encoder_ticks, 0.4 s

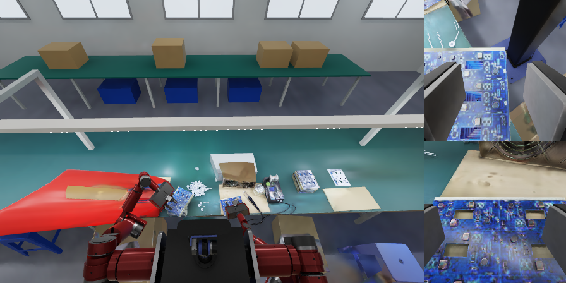R joints 100 -93 38 77 -39 -47 -120, 433 -193 50, 80 16 -57, 19 -98 -1, 73. L joints -121 -84 119 -97 -64 111 66, 367 223 196, -31 -54 -78, -87 49 1, 43. Camera -126 -19 1318, 69 -2 -73, -3 -100 1
3181,994,2483,2925,1602,1511,685,73,668,1088,3399,947,1325,3307,2797,43

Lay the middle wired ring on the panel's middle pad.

3285,1024,2400,2968,1814,1455,584,72,668,1088,3399,947,1325,3307,2797,43
